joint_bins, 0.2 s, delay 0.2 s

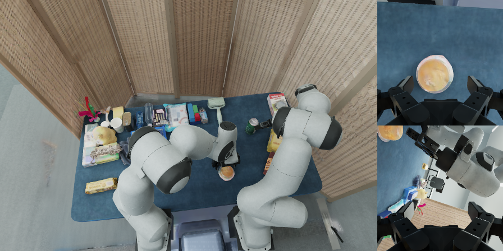R joints -18 34 -19 -108 51 58 48, 419 -309 233, -26 96 -5, -32 -3 95, 85. L joints -45 12 -7 -139 -19 143 90, 253 -136 89, -24 -6 -97, -16 99 -2, 85. Camera -147 45 1253, 50 1 -87, -3 -100 -3

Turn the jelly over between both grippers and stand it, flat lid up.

128 128 128 128 128 128 128 254 128 131 128 128 128 131 129 254
